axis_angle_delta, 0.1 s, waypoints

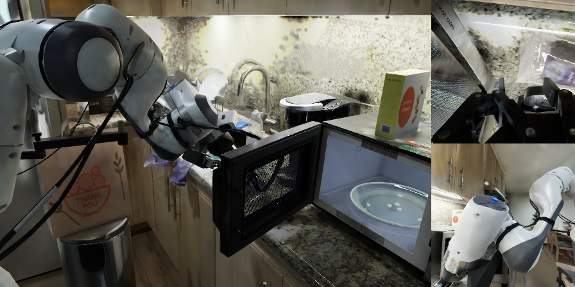R 599 418 131, 60 -5 -80, -16 97 -18, 53. Camera 213 -420 573, 31 88 -35, 94 -33 0

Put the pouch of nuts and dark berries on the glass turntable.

position: 0.5 0.2 -0.5; rotation: 0.91 -0.10 0.40 0.9; gripper: 5.3
